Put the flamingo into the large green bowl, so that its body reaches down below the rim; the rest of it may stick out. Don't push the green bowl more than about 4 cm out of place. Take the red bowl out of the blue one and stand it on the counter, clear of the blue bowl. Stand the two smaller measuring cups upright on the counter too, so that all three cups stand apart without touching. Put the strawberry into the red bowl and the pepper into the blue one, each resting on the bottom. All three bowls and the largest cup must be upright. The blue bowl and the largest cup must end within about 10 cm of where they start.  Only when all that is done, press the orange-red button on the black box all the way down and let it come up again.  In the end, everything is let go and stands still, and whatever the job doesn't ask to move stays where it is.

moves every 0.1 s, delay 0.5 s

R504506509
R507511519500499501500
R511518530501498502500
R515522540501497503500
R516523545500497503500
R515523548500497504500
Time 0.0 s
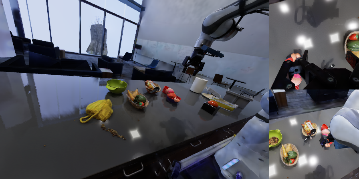C523 R599527411492599491402490484084e636432306

R514522550500497504500
R513522550500497504500
R514522550501497504500
R514522551501497504500
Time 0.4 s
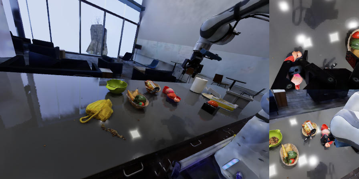C523 R603533418491599492402489482084e635432312

R514523551501497504500
R514523551501497504500
R514523551501497504500
R515523551501497504500
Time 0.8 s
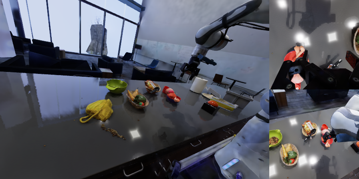C523 R607539428488599491403487480084e632432322

R515523552501497504500
R515523552501497504500
R515523553501496504500
R515523552501496504500
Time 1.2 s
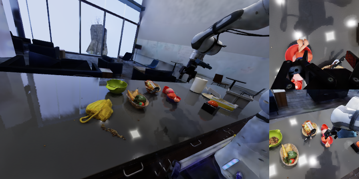C523 R611546439485599492404484478084e629435334

R511517541501497503500
R509514536501498503500
R507511532500498503500
R507509530500498503500
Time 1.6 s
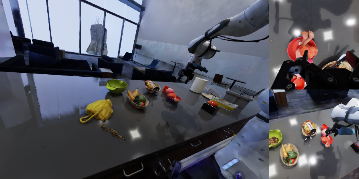C523 R616553452482598492405480475084e627440347

R506507526500498503500
R505506523500498503500
R503505519499498503500
R502503517499498503500
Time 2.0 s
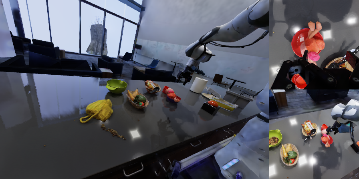C523 R619559460481598493406479473084e626445356

R502502515499498503500
R502502514499498503500
R501502514499498503500
R501502513499498503500
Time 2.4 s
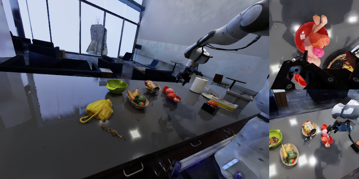C523 R622562467480598494406479472084e626449362

R500500511499498503500
R499499508499498503500
R498498506499499503500
R498497505499499503500
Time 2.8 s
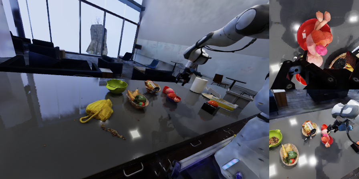C523 R623564469480598494406479472084e626451364

R498496504498499503500
R498496504498499503500
R499497505499499503500
R500499504
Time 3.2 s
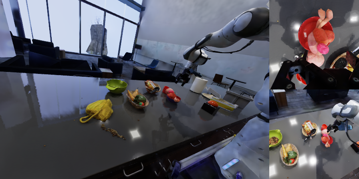C523 R624565471480598494407479471084e626452366

R500501502
hold
hold
hold
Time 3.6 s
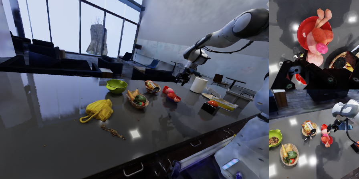C523 R623564472478597493407477471084e626453367

hold
hold
hold
hold
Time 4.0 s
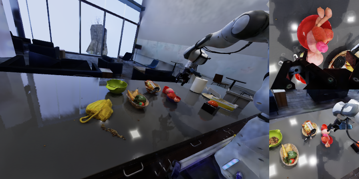C523 R623564473477597492408476470084e627454368

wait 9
R499509502500499499500
R498520506
R497534510500498499500
R496546515500497499500
R494553518501496500500
R492555519502497500500
R494542517502498500500
R494537514
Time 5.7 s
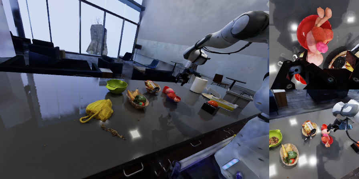C523 R623565472477597492408475470084e626454369

R495531513
R495528511503499500500
R495527510503499500500
R495525510
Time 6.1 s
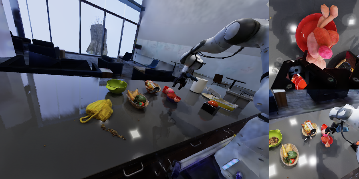C523 R621578473477597490409475468084e625460374

R496522509
R497520509
R498516509
R498515509
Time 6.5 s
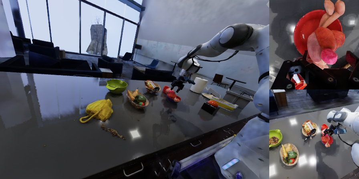C523 R620586474478597489409475468084e625464377

R497515509
R497516509
R497516508
R498514508
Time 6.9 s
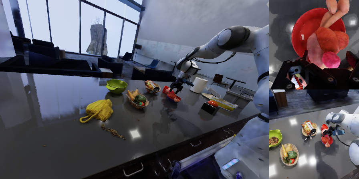C523 R619590474478597489409475467084e624466378

R498511509
R499509509
R499508509
R499508509503500500460
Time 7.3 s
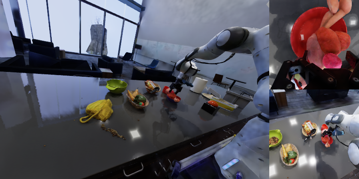C523 R618592474478597490409475467084e624466379

R499508509503500500460
R499508507502500500460
R499506505501500500460
R500506504501500500460
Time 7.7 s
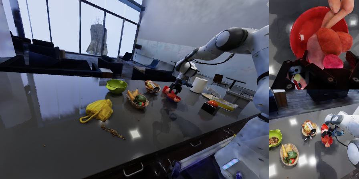C523 R618593473478597489409475467084e624467379

R500505503500500500460
R501505501500500500460
R501505500
R501505499
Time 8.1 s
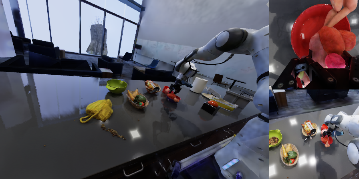C523 R618594475478597491409476467065e624468380

R501505499
R501505499
R501505499
R501505499
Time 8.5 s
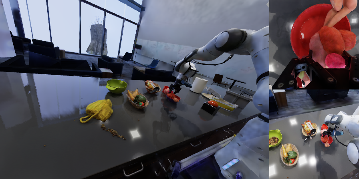C523 R618594476477597492409476467064e624468380

R501505499
R501505499
R501505499
R501505499
R501505499
R501505498
R501492498
R501480498
R501459498499502500490
R500439496499503500490
R493423492497511502490
R487415487494518504490
R475424483493521505490
R465438479493523506490
R457459477493521505490
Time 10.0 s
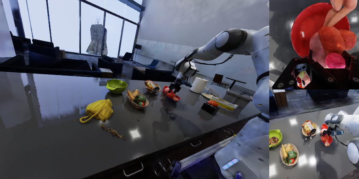C523 R617591478477597494409476467064e624467379

R452474474492519505490
R451485473493517504490
R452490475494517503490
R453491478495517503490
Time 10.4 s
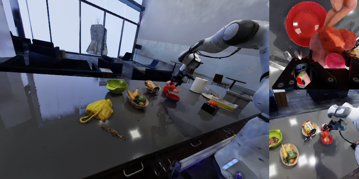C523 R613571481472596497406472480064e625460374

R453491479496517503490
R454490479496516503490
R454490479496516503490
R455490479496516503490
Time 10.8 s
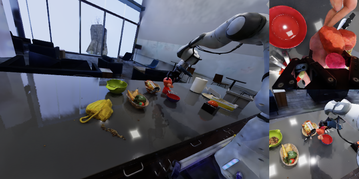C523 R599565479466594498406466498064e622456370

R455490480496517503490
R455490480496516503490
R455490480496516503490
R455491480496516503490
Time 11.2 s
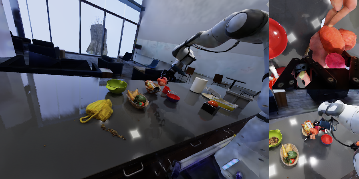C523 R584565478462592501408462512064e618455369

R456491481496516503490
R456491481496516503490
R456492482496516503490
R456493483496516503490
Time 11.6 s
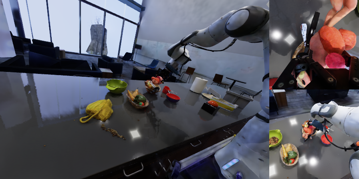C523 R569565476459591505412459525064e614455367

R456494483496516503490
R456495485496516503490
R455497486496516503490
R455498487496516503490
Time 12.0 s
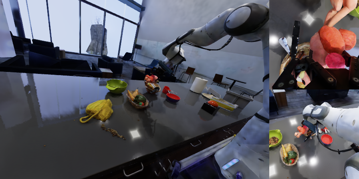C523 R554564475456589509419456538064e609455366

R454498489496516503490
R453497491496516503490
R451496493497516503490
R451496494497515503490
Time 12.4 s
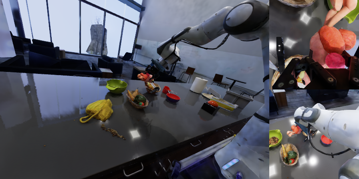C523 R540563473454588513427454550064e605456364

R451496495497515503490
R452496496497515503490
R452496498497516503490
R452496499497516503490
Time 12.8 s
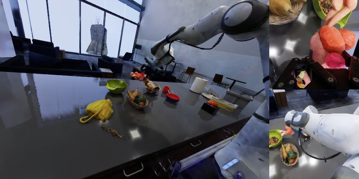C523 R524563470453586518438453562063e598458362

R451497499498515502490
R451497499498515502490
R451497499498515502490
R451498499499514502490
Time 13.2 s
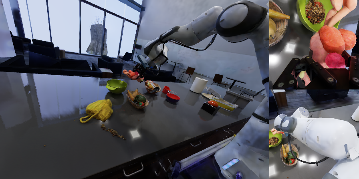C523 R511563468452585522447452570063e593460361

R452499500499514501490
R465498502500511501490
R468500503500510501490
R473502504500510501490
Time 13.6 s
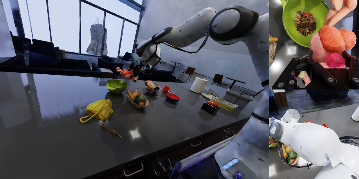C523 R497563467452584526460452578063e585465360

R475502504499510501490
R478500503500508500490
R481501502500508500490
R484500502500507500490
